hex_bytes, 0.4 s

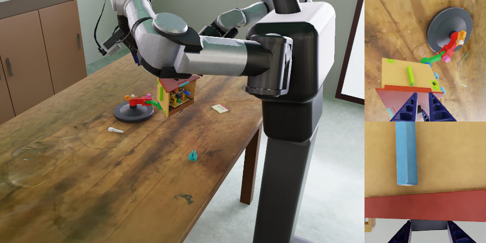R -21 571 1287, -61 50 -62, 75 9 -66, 36. L -146 477 1172, -6 94 35, -61 -31 73, 13. Camera 788, 0 51 86, 100 0 0

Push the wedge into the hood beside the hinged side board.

80C80E76C8008008008C483880D8A17E384E8ABDEB
